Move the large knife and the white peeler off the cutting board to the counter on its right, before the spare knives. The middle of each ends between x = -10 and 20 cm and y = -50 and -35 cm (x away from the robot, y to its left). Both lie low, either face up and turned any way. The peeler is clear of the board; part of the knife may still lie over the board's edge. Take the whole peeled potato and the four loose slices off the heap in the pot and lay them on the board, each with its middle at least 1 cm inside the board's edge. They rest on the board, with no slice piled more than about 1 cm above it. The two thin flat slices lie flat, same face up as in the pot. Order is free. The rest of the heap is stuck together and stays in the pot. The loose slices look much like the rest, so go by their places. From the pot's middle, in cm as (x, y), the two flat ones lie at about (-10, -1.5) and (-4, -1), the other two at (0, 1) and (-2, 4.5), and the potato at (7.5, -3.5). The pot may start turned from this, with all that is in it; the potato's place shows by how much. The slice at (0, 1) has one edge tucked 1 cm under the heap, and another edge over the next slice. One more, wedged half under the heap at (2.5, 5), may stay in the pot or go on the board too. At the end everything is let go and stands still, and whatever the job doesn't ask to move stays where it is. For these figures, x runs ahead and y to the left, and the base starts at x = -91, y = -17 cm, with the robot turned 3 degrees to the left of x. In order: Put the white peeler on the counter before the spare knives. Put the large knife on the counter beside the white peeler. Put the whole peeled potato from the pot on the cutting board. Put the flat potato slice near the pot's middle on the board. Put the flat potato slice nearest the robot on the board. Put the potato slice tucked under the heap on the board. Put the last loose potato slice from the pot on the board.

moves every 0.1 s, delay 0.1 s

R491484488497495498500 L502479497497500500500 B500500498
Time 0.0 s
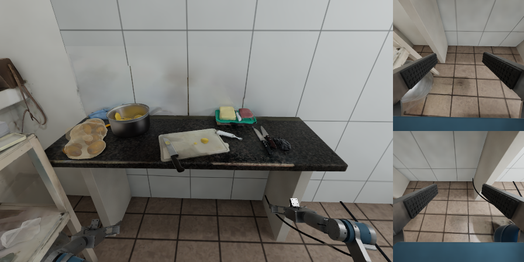C530 R595687406497566575600503502092e604641261 L396697387497564576600500504093e397644241 E500530

R483472473493490496500 L506458495493500500500
R481467470492489496494 L508449496492500500493
R482467470492489496494 L507450496492501500493
R482466470492489495491 L507449496493501500491
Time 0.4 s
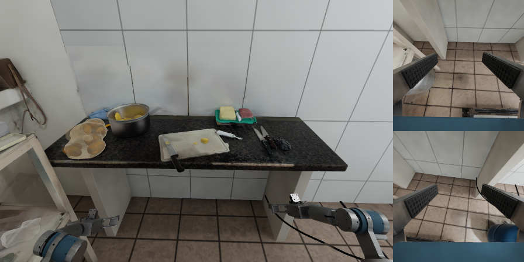C530 R588674397490572569599498515089e607640264 L398682384498572569600500504090e396643249 E500530

R482465470492489495495 L507449496493500500500
R482465471492489496493 L507449496492500500494
R482465471492489496495 L507448496493500500500
R481465471492489496493 L506448496493500500494
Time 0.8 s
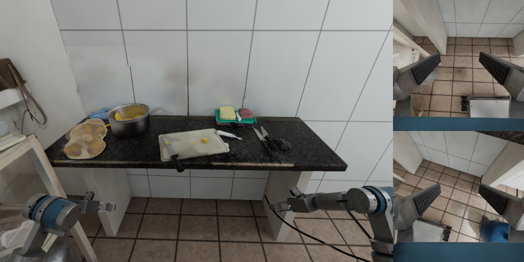C530 R580658384485579559594494532081e610636275 L401661382498580560600500503081e396638268 E500530

R481464471492489496495 L506448497493500500500
R481463471493489495493 L507447497493500501494e515466555
R481463472493489495495 L506447496493500501500e516461553
R480464472492489496493 L506447496492500500493
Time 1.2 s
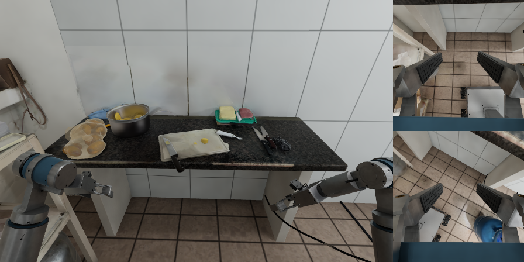C530 R572642372482586547587491548073e608627291 L404640379499586550600500503075e400625290 E500530

R480463472492489496495 L506448496492500500495
R480462471492489496493 L506447496493500500494
R480462471493489496500 L506447495493500500500
R480463472493488496493 L506447495493499500494
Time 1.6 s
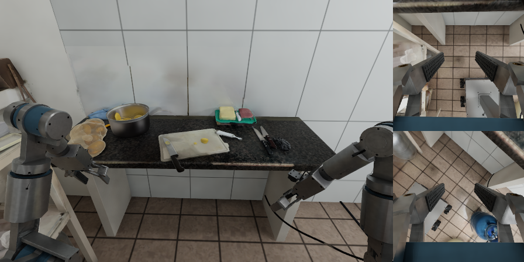C530 R564626360482592535578492563065e602613308 L407619376500592539600500502068e404606309 E500530

R480463472492488496495 L506447496493499500495
R480462471492489496493 L505448495493500501493e498442523
R481466472495488499500 L505448495493500501500e495440517
R491478484496492496500 L501468498496500501500
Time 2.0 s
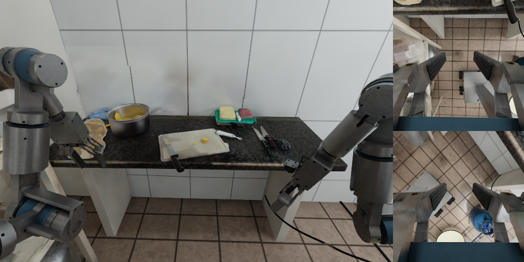C530 R556611347482596522566495575058e598596320 L410599374500596528600499502061e406584319 E500530

R498491495497498496500 L500488500
R500498498 L499498500
L499499501
L499499501
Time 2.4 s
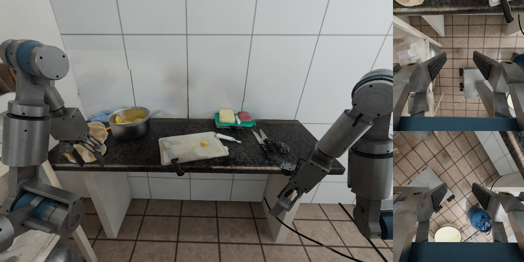C530 R561616340484597520564494577057e604599316 L418603371501597525600500499060e412586319 E500530

L498498501
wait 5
B505501500
B510501500
B515502500
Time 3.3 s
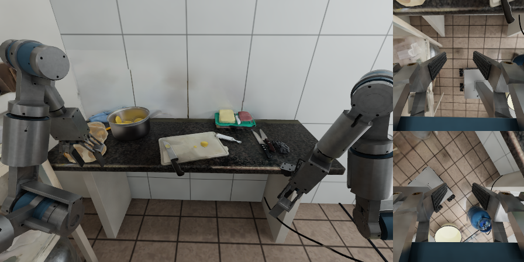C530 R561616340485597519564495577057e604599316 L417603372500597525600500500060e411586319 E500530

B518503500
B519504500
B519504500
B519504500
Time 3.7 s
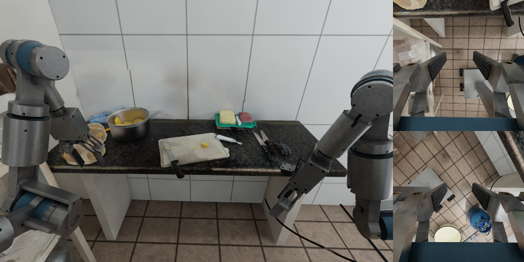C530 R559616338484597519563495577057e601598314 L415602369500597525600500500060e409585316 E500530

B519504500
B519504500
B519505500
B519505500
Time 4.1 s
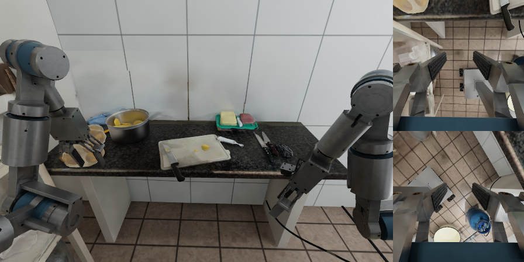C530 R557616341484597519564495577057e600598316 L413602372500597525600500500060e407585319 E500530

B520505500
B520504500
B520504500
B520504500
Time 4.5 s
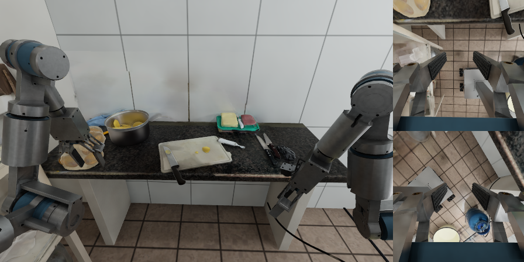C529 R557611347484597519562495578057e600593323 L413597375500597525600500502060e408580322 E500530

B519504500
B519505500
B519505500
B519505500
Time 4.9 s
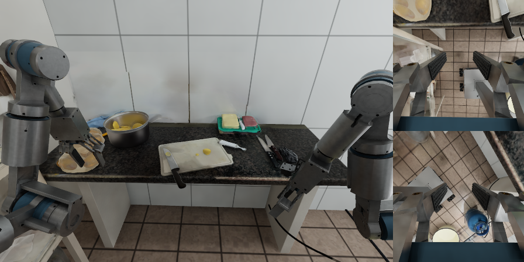C530 R557618339484597519563495578057e600600315 L413604369500597525600500501060e408587316 E500530

B519504500
B519504500
B519504500
B519504500
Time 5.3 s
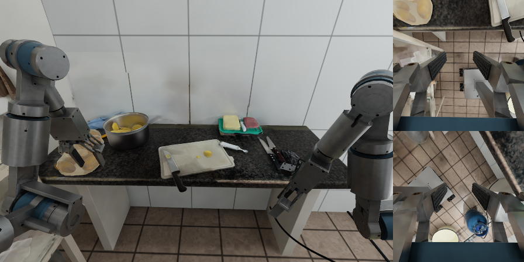C530 R557616339484597519563495577057e600599315 L413603370500597525600500500060e407586317 E500530

B519504500
B520504500
B520505500
B520505500
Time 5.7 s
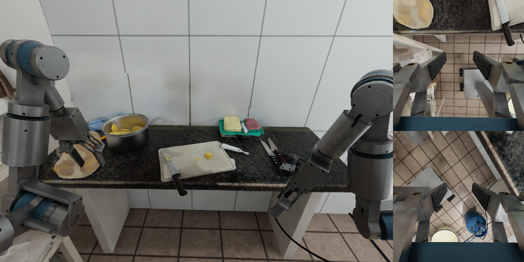C530 R559615339484597519563495578057e602598316 L415602369500597525600500501060e409585317 E500530

B520505500
B519504500
B519504500
B519504500
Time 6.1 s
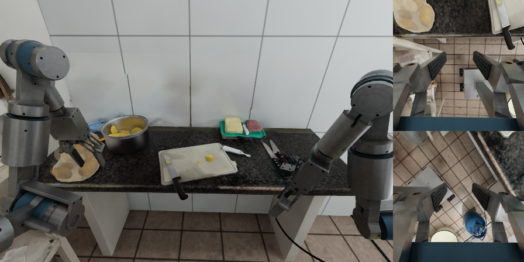C529 R558616340485597519564495577057e601598316 L415602372500597525600500500060e409585319 E500530

B519504500
B519505500
B519505500
B519505500
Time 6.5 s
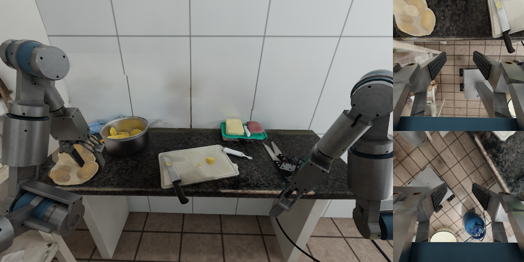C529 R559615342484597519564495577057e602598318 L415602373500597525600500500060e409585321 E500530

B519504500
B519504500
B519504500
B520504500
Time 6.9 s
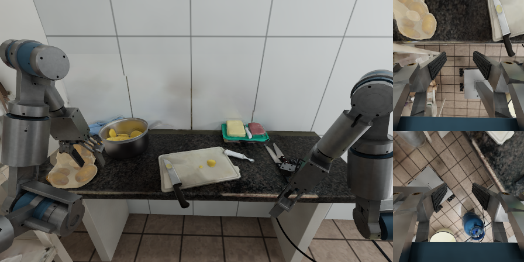C530 R558616342484597519562495578057e601599319 L413603371500597525600500501060e409586318 E500530

B520505500
B520505500
B519505500
B519504500
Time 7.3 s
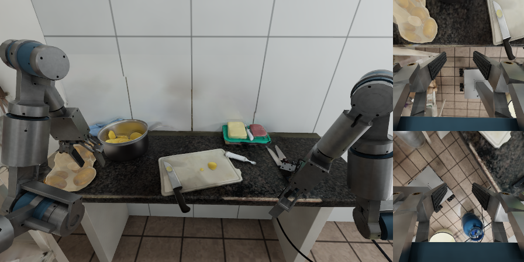C530 R558612344484597519563495578057e602595320 L415599374500597525600500501060e409582322 E500530

B519504500
B519504500
B519504500
B519504500
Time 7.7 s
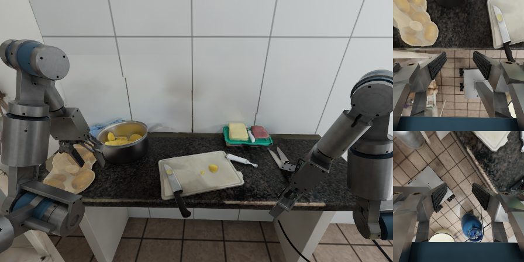C530 R561616341484597519563495578057e604599317 L417603371500597525600500501060e412586318 E500530

B520504500
B520505500
B520505500
B520505500
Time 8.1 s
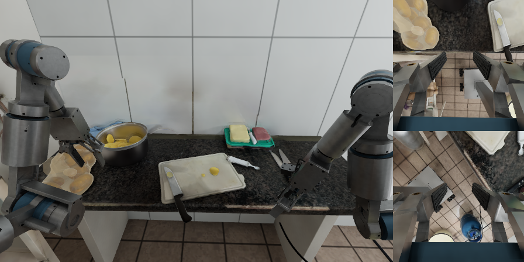C529 R558613342485597519564495577057e601596318 L415600373500597525600500500060e409582321 E500530

B519504500
B519504500
B519504500
B519505500
